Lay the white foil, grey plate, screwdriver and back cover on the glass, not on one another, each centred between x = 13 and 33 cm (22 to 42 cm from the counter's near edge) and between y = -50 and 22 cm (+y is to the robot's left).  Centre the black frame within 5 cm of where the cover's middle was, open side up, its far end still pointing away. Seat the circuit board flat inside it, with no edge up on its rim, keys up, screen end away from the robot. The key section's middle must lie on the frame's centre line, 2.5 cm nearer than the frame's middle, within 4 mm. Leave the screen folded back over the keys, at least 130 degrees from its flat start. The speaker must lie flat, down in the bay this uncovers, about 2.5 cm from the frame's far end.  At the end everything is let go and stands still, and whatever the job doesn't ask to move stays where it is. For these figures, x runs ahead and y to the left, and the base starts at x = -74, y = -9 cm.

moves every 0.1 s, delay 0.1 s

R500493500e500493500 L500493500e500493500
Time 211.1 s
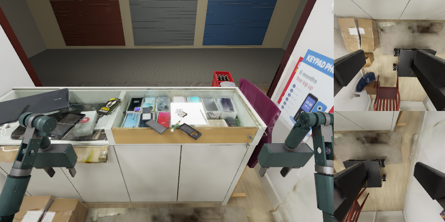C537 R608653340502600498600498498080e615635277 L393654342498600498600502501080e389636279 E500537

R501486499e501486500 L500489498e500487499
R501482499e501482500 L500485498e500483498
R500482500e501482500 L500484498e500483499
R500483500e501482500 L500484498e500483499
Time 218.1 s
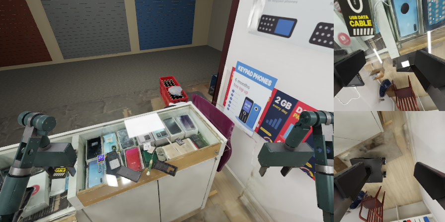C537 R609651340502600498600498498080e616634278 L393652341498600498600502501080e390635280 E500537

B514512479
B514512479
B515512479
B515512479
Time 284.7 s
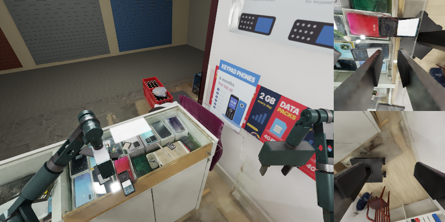C538 R607650340502600498600498499080e615634279 L440649340500600501552501414023e393628292 E500537

hold
hold
hold
hold
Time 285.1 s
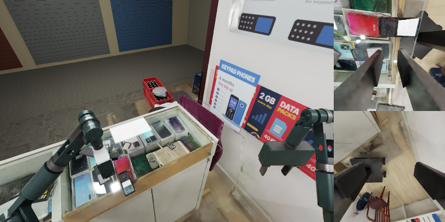C538 R607650340502600498600498499080e615634279 L440649340500600501552501414023e393628292 E500537

hold
hold
hold
hold
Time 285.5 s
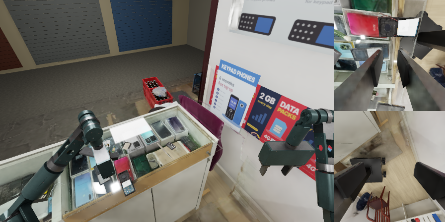C538 R607650340502600498600498499080e615634279 L440649340500600501552501414023e393628292 E500537

done
